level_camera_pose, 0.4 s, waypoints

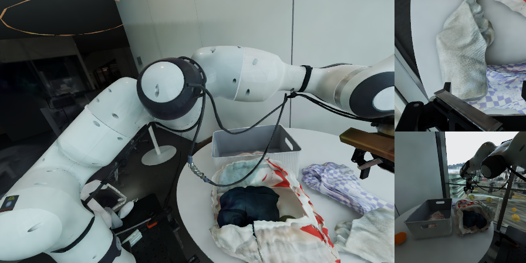R 415 393 322, 0 100 0, -25 0 97, 88. Camera 564, -8 39 92, 98 20 0
R604598330500600500475500597088

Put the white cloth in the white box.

R603628332500600500475500597088
